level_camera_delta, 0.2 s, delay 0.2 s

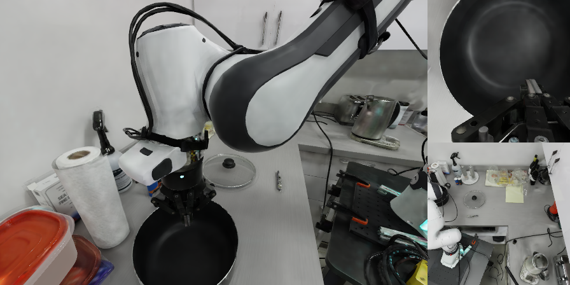R -55 320 247, 1 100 0, 99 -1 15, 0. Camera 494, 0 48 88, 100 -1 0

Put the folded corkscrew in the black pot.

R511499508500501501540
